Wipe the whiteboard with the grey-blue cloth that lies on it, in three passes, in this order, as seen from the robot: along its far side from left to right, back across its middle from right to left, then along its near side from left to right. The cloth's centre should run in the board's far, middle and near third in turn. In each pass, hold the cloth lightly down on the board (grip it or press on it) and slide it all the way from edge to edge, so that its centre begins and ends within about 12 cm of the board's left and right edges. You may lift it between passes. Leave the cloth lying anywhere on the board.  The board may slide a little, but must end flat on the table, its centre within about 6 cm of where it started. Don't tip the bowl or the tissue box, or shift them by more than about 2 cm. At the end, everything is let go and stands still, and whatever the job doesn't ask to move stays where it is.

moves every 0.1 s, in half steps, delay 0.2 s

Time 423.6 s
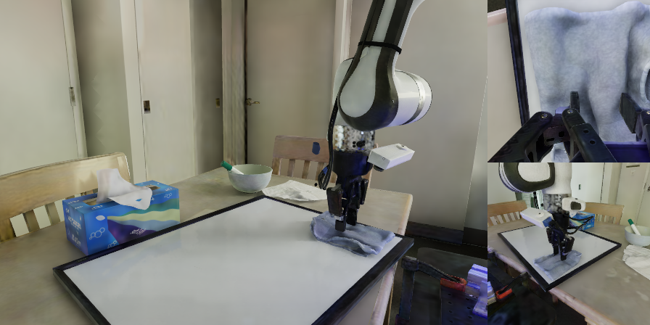C513 R557575413500600498429499430046e591414363

R511342500509496499540
R514360496509496499532
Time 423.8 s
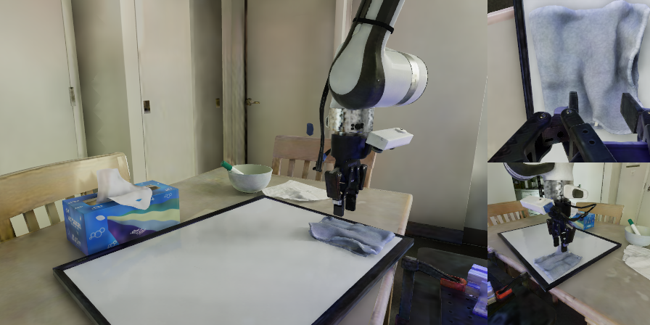C513 R556566413500600497429498430052e593411354

R511406493509496499523
R509444493506498500513
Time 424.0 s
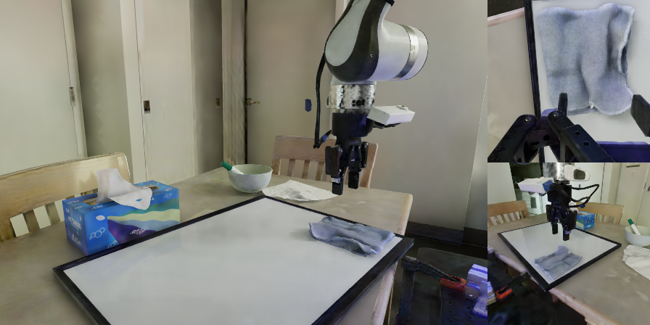C513 R556555414500600498429498430071e597408342

R507474492504498499500
R506488496
